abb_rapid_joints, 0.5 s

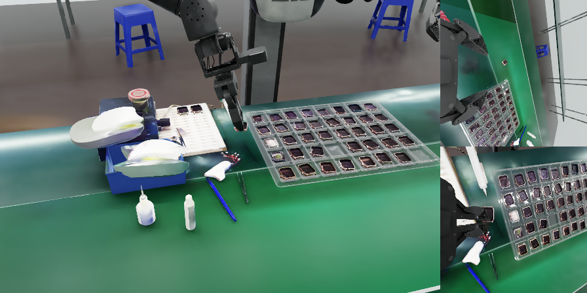R joints -69 -74 102 -129 -43 45 13, 310 -229 67, 16 29 -94, 95 -29 7, 2. L joints 33 9 61 -139 0 45 -76, 267 459 247, 76 -28 -59, -36 -93 -2, 92. Camera 1150 -482 650, -78 18 -60, 22 98 0
T_ROB_R: MoveAbsJ [-68.5,-74.0,101.6,-129.1,-42.6,45.4,12.7], vmax, fine, tool0;
T_ROB_R: g_MoveTo 2.3;
T_ROB_L: MoveAbsJ [32.5,8.7,60.9,-139.3,0.1,44.6,-76.2], vmax, fine, tool0;
T_ROB_L: g_MoveTo 92.4;

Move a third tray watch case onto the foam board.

T_ROB_R: MoveAbsJ [-61.3,-93.1,105.9,-129.9,-14.2,24.6,30.2], vmax, fine, tool0;
T_ROB_R: g_MoveTo 0.0;
